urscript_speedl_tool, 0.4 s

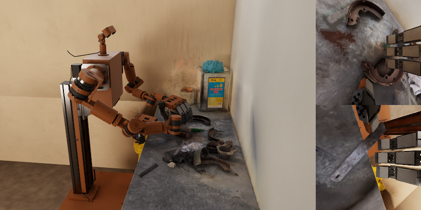R -118 865 1678, 18 98 9, 6 8 -100, 29, tips -135 -55 129, -133 -94 128, -104 -116 124, -81 -140 111. L 118 811 1875, 2 99 12, 99 -1 -11, 70, tips -132 54 133, -163 133 128, -139 162 127, -113 186 115. Camera 871, 0 34 94, 100 0 0

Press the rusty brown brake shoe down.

speedl(in_tool([-0.003, -0.002, 0.000, 0.00, 0.00, 0.00]), a=5) # right
rq_move(209) # right
set_thumb([-0.002, -0.002, -0.003]) # right
set_index([-0.001, 0.000, -0.003]) # right
set_middle([0.020, 0.019, -0.011]) # right
set_ring([0.018, 0.018, -0.010]) # right
speedl(in_tool([0.050, -0.016, -0.001, 0.05, 0.03, 0.09]), a=5) # left
rq_move(81) # left
set_thumb([0.001, -0.009, 0.006]) # left
set_index([-0.034, 0.030, -0.008]) # left
set_middle([-0.034, 0.032, -0.008]) # left
set_ring([-0.032, 0.032, -0.009]) # left
